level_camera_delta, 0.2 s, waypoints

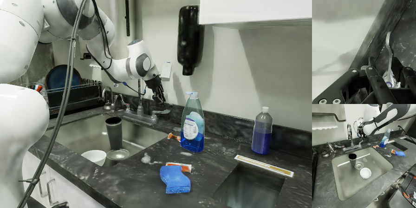R 35 290 1084, 37 87 33, -15 41 -90, 32. Camera 407, 0 27 96, 100 0 0

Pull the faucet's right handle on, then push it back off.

R472466457498505503500
